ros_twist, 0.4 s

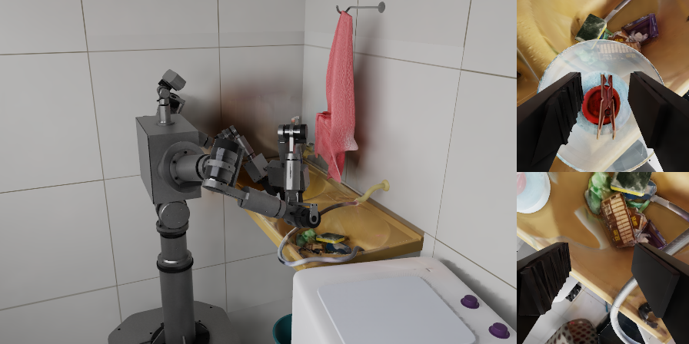R 349 -213 114, 22 14 -97, 64 -77 3, 57. L 355 -34 84, 42 -42 -80, -61 -79 10, 42. Camera -333 -1597 795, 35 87 -34, 93 -37 0

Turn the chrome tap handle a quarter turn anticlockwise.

right_twist: {linear: {x: 0.000, y: 0.000, z: 0.000}, angular: {x: 0.00, y: 0.00, z: 0.00}}
right_gripper: {position: 0.056}
left_twist: {linear: {x: -0.048, y: 0.053, z: 0.113}, angular: {x: 0.01, y: 0.01, z: 0.00}}
left_gripper: {position: 0.042}
